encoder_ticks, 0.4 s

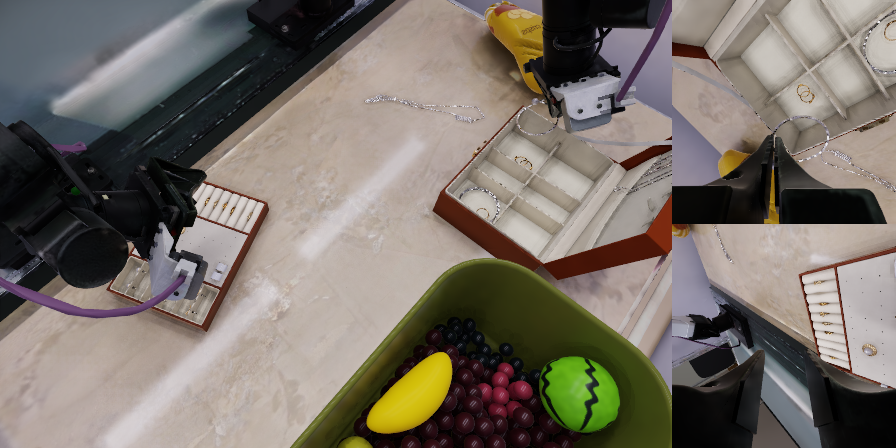R joints 5 73 40 -35 -46 23, 211 -154 125, 20 74 -64, -5 -64 -76, 39. L joints -6 121 106 -47 0 40, 500 283 124, 46 -4 -89, -64 -70 -30, 2. Camera 543 -255 622, -30 34 -89, 75 66 0
2102,2879,2509,1652,1524,2304,39,1980,3422,3250,1518,2045,2508,2

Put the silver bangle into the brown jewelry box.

2102,2879,2509,1652,1524,2304,40,1979,3448,3260,1536,2028,2516,0
